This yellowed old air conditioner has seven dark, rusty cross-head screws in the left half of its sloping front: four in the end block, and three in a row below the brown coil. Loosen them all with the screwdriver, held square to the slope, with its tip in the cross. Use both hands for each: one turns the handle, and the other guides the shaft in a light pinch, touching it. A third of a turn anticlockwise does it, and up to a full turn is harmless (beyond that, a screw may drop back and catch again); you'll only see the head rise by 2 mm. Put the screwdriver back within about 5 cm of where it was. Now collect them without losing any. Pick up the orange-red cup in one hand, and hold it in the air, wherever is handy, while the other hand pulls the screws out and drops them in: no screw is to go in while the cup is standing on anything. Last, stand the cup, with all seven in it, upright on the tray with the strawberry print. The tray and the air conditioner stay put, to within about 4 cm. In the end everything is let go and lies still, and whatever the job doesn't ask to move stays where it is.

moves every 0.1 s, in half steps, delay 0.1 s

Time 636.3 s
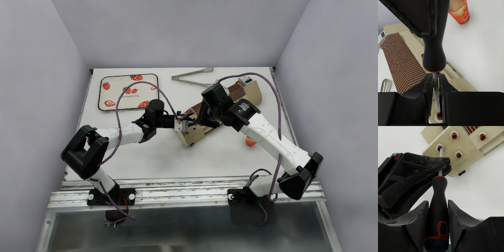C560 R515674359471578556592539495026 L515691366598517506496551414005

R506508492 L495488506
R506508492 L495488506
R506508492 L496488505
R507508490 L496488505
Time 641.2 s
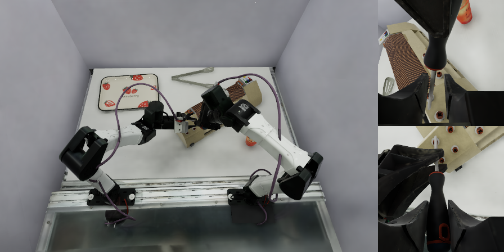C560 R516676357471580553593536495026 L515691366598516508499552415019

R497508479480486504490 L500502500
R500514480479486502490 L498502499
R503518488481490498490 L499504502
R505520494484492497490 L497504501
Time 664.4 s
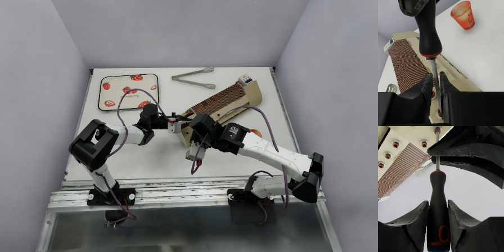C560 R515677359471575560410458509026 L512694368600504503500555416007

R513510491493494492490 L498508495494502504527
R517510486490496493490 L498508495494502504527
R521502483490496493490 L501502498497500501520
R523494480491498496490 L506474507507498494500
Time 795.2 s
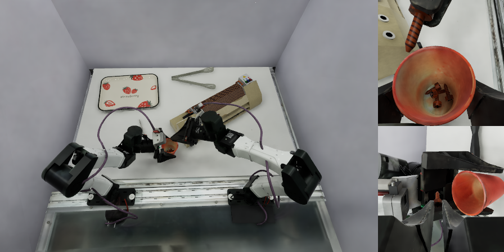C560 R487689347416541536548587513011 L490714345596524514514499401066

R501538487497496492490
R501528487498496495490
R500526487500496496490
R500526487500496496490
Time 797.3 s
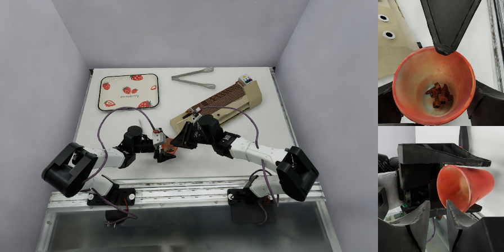C560 R487696345417546533552585511022 L490714345596524514514499401066

R525532489501492478512 L502498496
R561546497514482451509 L503498499
R592552510527472431500 L504498502501500498490
R614522555541478426500 L503498503
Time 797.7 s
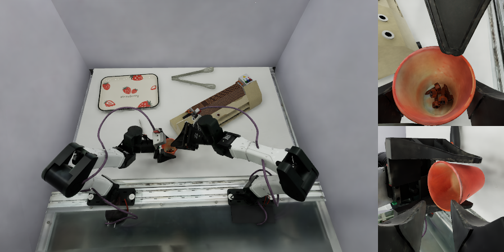C560 R490699344420552530559579518033 L490715345596524513514499401066

R631502593549490428500 L505498504
R629478626548506445500 L503502503
R625470639546518457500 L503504503
R630492633535530463500 L502506501
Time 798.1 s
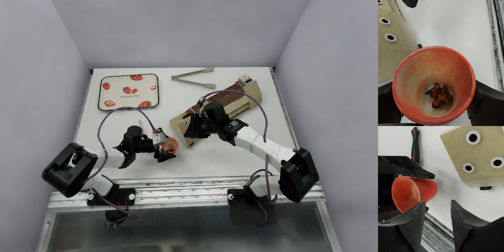C560 R506698359437565543577554534034 L491714346596523514514501401066

R634510624527536466500 L502508501
R630522609520540472500 L502508501
R625524602516542479500 L502508501
R594526583512534488500
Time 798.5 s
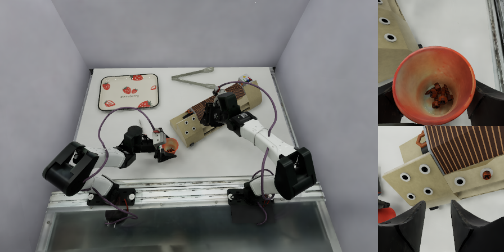C560 R525700377457567560590537523034 L491714346596523514514500401066

R569534565507528494500
R535542538501516498500
R515542525497508501500
R506534516
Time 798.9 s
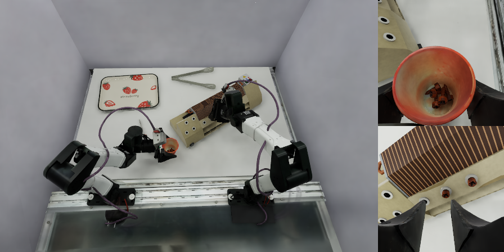C560 R534706385467568566593533513034 L491714346596523514514500401066

R503528512497504501500
R506522507
R505520503496504500500
R506512501
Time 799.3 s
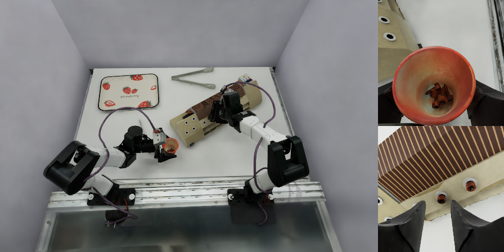C560 R534710386467569564594533512034 L491714346596523514514500401066

R506510501
R508506502
R508506502
R508506502
R508506502
R506506501
R506504501
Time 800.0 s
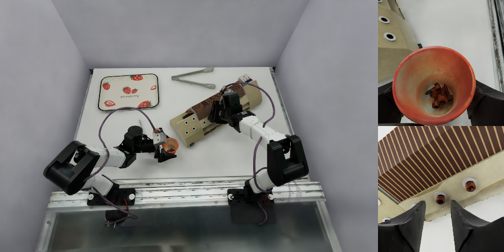C560 R534711386468570564594533512034 L491714346596523514514500401066

R505502503
R504500502
hold
hold
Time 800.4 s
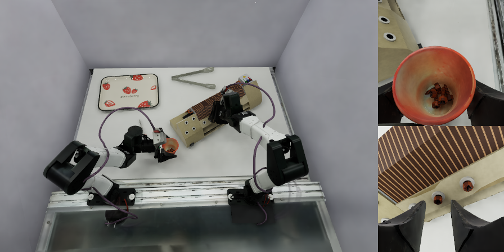C560 R534712386468570564594533511034 L491714346596523514514500401066

hold
R498504504
R497506505
R497506505
R498504504
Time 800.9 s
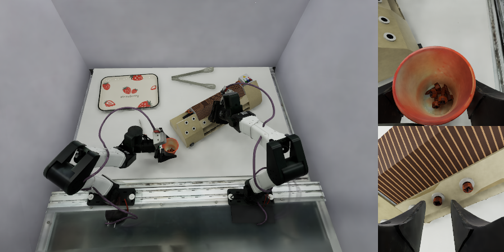C560 R534712387468570564594533510034 L491714346596523514514500401066

hold
hold
hold
R500498500500500500466
R500500500500500500466
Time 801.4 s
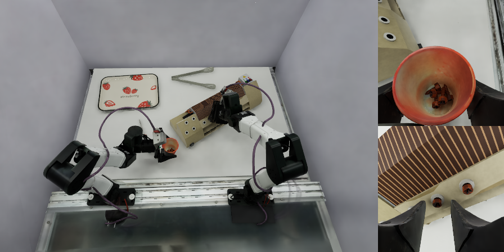C560 R534713387468570564594533510027 L491714346596523514514500401066

R500500500500500500479
R500500500500500500490
R500500500500500500490
R500500500500500500490
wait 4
R501496498
R502494496
R503492495
R505488494
R503488493
R503488493
R503490493
R503488493
R503490493
R503490493
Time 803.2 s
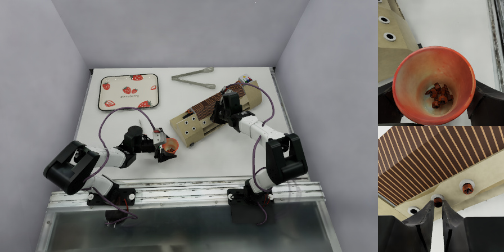C560 R534712387468570564594533510011 L491714346596523514514500401066

R503492495
R502496496
hold
hold
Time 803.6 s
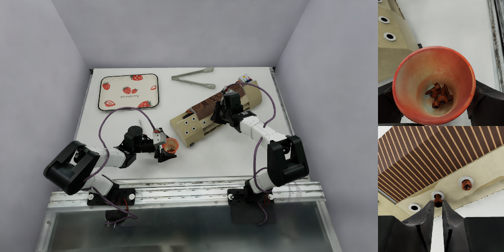C560 R535711386469570564594533510011 L491714346596523514514500401066

hold
R502502492496498498490
R506502483493498497490
R512498470488498497490
R517494459485496495490
R517484464490496498490
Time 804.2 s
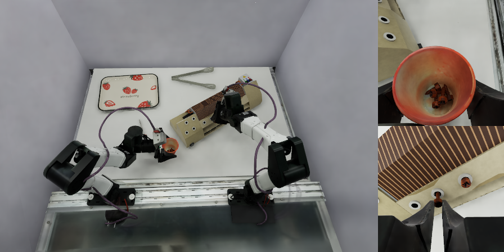C560 R536710385469570564594533509011 L491714346596523514514500401066

R512476475496496498490
R503466497506498501490
R496462509512498503490
R489470510508498506490
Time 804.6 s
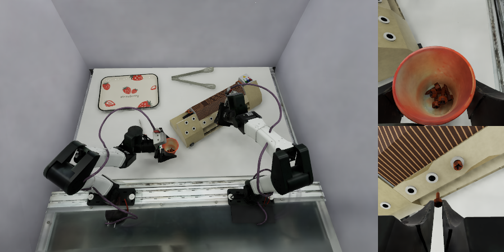C560 R538708381470573562594532507011 L491714346596523514514500401066

R482474509504500511490
R456464495498504528490
R431450482495508544490
R398426459493506563490
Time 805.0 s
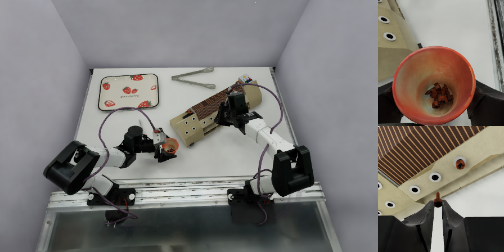C560 R538707381469572562594534506011 L491714346596523514514500401066

R369410440492502574490
R353408421491492577490
R348416414489484576490
R348428414489476572490
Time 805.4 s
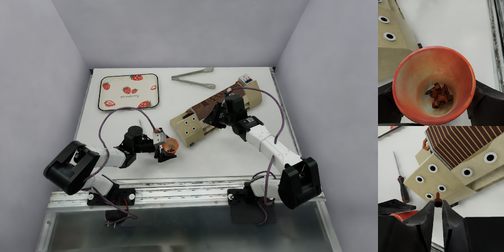C560 R521694371449561561578563503011 L491714346596523514514500401066

R347432416490470568490
R352448416493464558490
R355458418496462551490
R384496427496466533490
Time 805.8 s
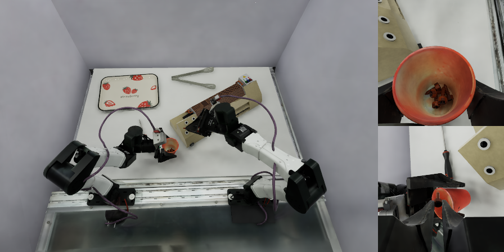C560 R503688359428548550559580507011 L491714346596523514514500401066

R409536434492470516490
R449560452491478500490
R475562464493486492490
R486538478496490494490
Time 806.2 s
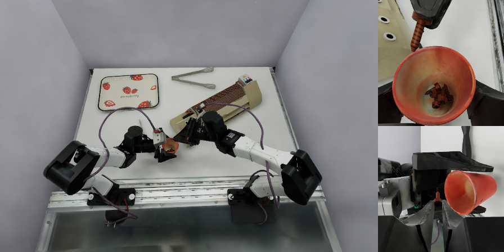C560 R490692348418545536551585510011 L491714346596523514514500401066

R489520486499492497490
R487512490500494500490
R489512490500494500490
R489512490500494500490
R489512490500494500490
R489510490502494501490
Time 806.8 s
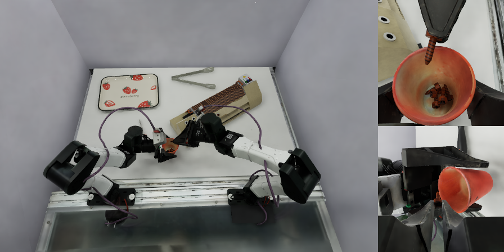C560 R489695347418547534552585509011 L491714346596523514514500401066

R492506494
R495500497
R496494500
R497494501
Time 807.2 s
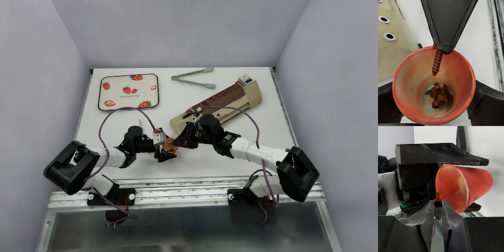C560 R488697346418547533552585510011 L491714346596523514514500401066

hold
hold
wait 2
R500500500498500499514
R500500500498500499512
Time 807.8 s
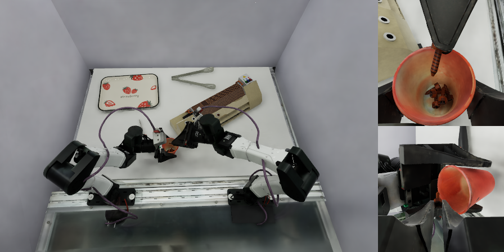C560 R488696346417546533551585512011 L491714346596523514514500401066

R500500500498500499510
hold
hold
hold
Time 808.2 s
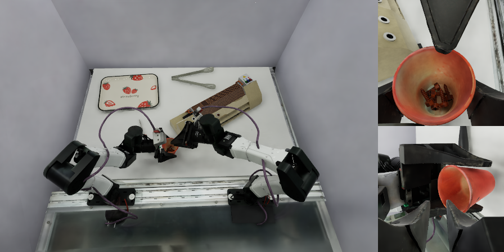C560 R488696346417546532551585512022 L491714346596523514514499401066

R511516494498498490512 L500498496498502499490
R523530489496496480512 L502496490498506499490
R555542495504490458509 L502496496498504499490
R584546504512484441500 L503496503500500500490
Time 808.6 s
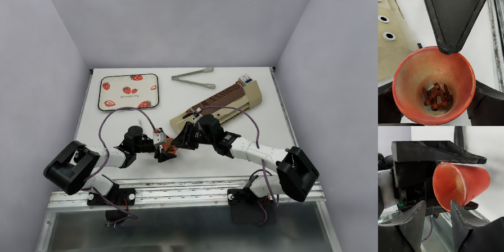C560 R489699345419550531555583512033 L491715346596523513514499401066

R606514547526488439500 L503494503
R622488583538494442500 L504492506
R625468615544504452500 L503496503
R622460631547510460500
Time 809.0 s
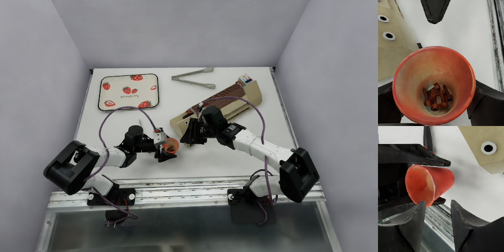C560 R501699352431564534572566523034 L491715346596524513514498401066

R626480629542516462500 L504496502
R631498627536520464500 L504494502
R635520618530522463500 L503494503
R640526613526524463500 L501496503
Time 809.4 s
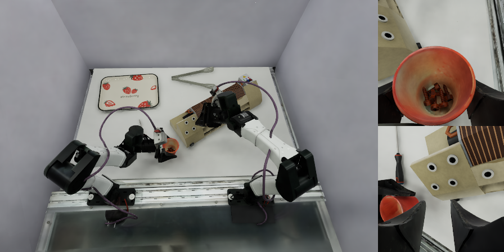C560 R516695370442564550581551528034 L491715346596524513514498401066

R634526606522526471500 L500496504
R626524600520528476500
R596522584515526487500
R568526567511524494500
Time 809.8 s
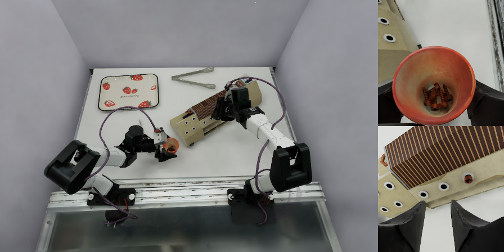C560 R538703386461569562592536518034 L492714346596523513514499401066

R535526547507516499500
R516528532503512499500
R509530519500508500500
R508530512496508498500
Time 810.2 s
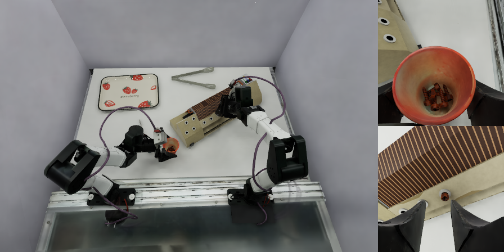C560 R543707392466568565593534514034 L492714346596523513514499401066

R509526504496508498500
R509524500496506498500
R511516501498508499500
R509514500498506499500
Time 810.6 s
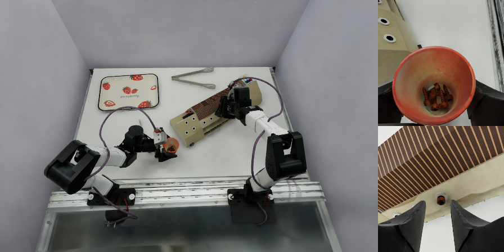C560 R543710393466569564593534513034 L492714346596523513514499401066

R511512501498506499500
R509510500498506499500
R509508500498506499500
R509508500498506499500
R509508500498506499500
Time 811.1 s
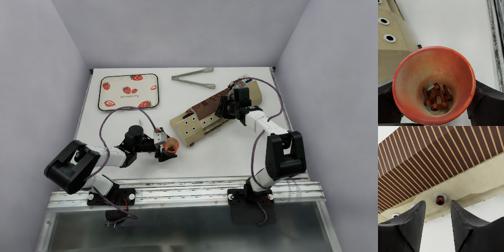C560 R543711393467570563593533513034 L492714346596523513514499401066

R509508500
R505504503
hold
hold
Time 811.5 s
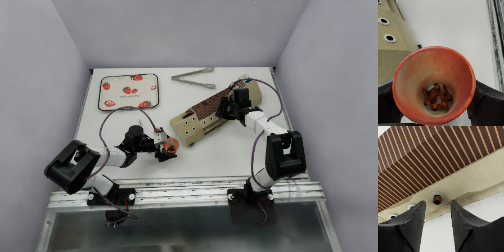C560 R543712392468570563594533511034 L492714346596523513514499401066

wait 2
R497500501
R497504503
R497504503
R497504503
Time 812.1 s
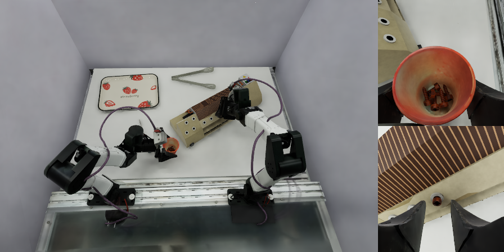C560 R544712393468570564594533510034 L492714346596523513514499401066

hold
hold
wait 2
R496502498500500500493
R495502497500500500493
